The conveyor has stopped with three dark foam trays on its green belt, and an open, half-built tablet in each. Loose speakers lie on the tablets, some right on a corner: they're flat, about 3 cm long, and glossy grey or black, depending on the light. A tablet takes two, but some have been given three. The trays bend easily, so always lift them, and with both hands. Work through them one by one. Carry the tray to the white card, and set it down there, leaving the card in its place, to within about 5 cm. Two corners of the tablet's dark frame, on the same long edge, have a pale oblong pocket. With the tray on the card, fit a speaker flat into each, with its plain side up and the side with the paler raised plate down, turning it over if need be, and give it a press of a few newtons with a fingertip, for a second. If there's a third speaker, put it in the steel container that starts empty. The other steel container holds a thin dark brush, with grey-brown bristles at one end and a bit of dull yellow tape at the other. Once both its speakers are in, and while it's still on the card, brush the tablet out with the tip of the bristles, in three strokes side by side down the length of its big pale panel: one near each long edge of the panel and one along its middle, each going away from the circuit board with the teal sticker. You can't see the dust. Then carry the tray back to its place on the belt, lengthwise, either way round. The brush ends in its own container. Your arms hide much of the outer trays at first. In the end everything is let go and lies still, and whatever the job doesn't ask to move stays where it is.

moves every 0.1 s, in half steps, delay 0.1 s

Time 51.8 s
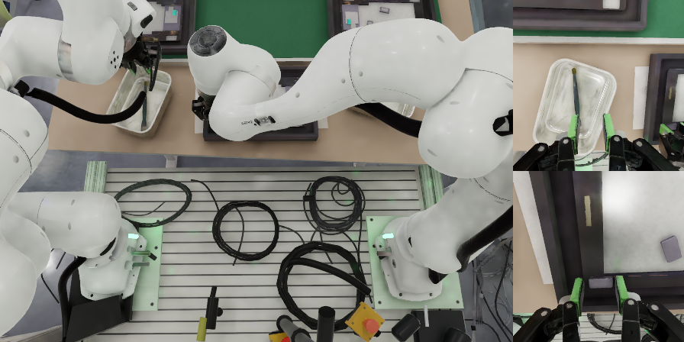C572 R479736362500600500600500503035e575618315 L431707382500599517600500502026e409614256

hold
hold
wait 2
R502498500498500500465
R502500500500500500465
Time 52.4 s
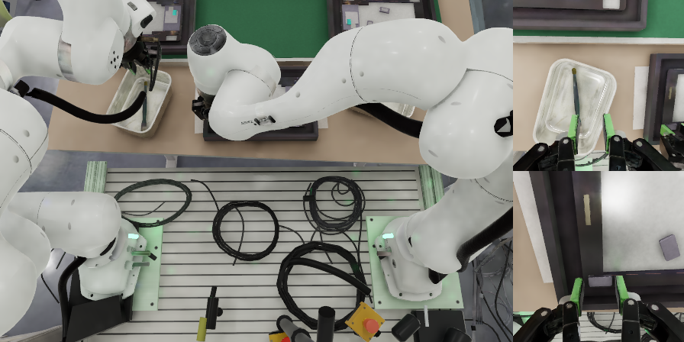C572 R479736361500600500600500503033e575618315 L431707382500599517600500502026e409614256

R502502500500500500468
R500504500500500500477
R500506500500500500485
R500508500500500500494
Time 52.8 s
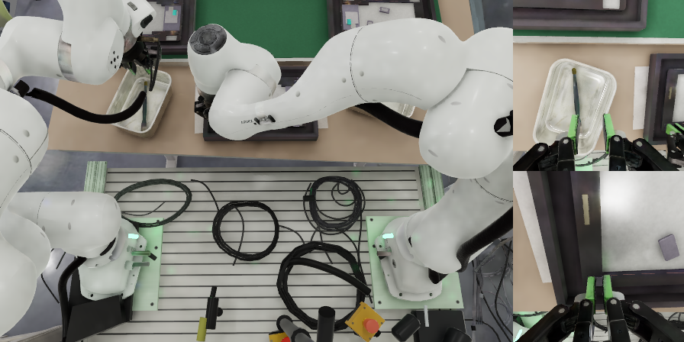C572 R479736361500600499600500503000e575618315 L431707382500599517600500502026e409614256

R500508502
R500508502
R500508502
R500506502
R500506502
R500506502
R500504502
R500504502
R500504502
R500504502
R500504502
R500504502
R500504502
R500504502
R500504502
R500504502
R500504502
R500496502500500500535
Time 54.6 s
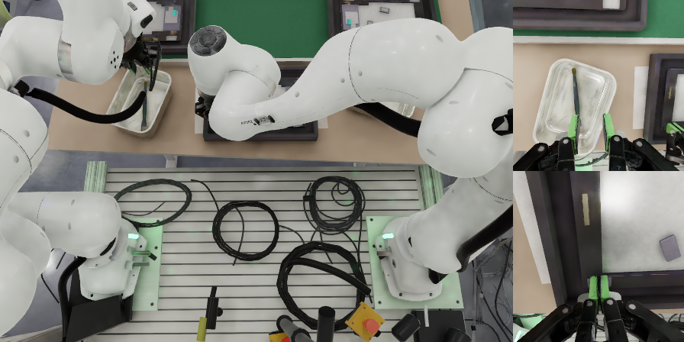C572 R479737361500600499600500503001e575618315 L431707382500599517600500502026e409614256

R500486502500500500535
R500488500500500500533
R500490498500500500524
R500496496500500500516
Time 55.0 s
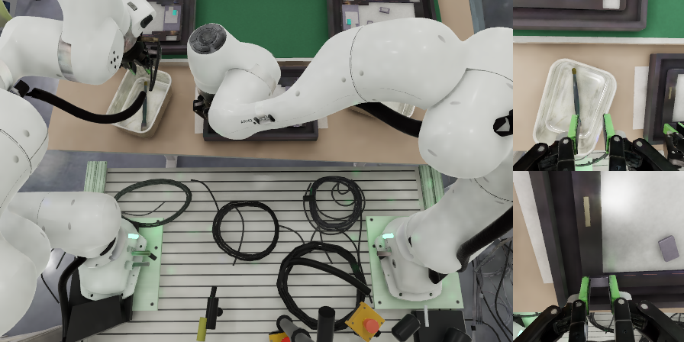C572 R479736362500600500600500503028e575618315 L431707382500599517600500502026e409614256

R502498496500500500508
R502498498
hold
hold
